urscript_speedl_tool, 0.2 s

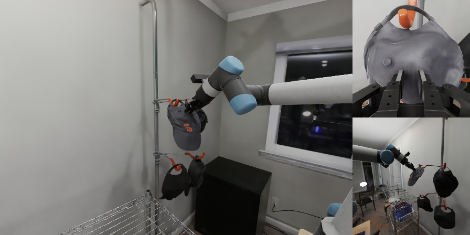R 64 112 787, -45 63 63, 82 0 58, 19. Camera 576, 0 18 98, 100 -1 0

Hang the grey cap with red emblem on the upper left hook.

speedl(in_tool([-0.001, -0.002, -0.013, 0.02, 0.02, 0.03]), a=5)
rq_move(78)
